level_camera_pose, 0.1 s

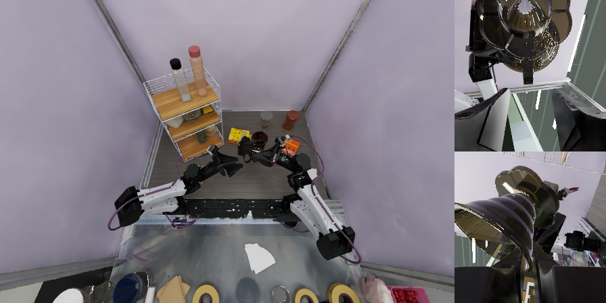R 116 632 334, -89 -13 44, -7 99 15, 9. L 29 613 291, 87 -29 40, -36 -93 11, 50. Camera 951, -2 87 49, 100 2 0
R529658333411487544493599515009 L507653323587471540464407511050

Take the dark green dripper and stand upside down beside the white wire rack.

R529658333411487544493599515000 L513651324590472534466407512050
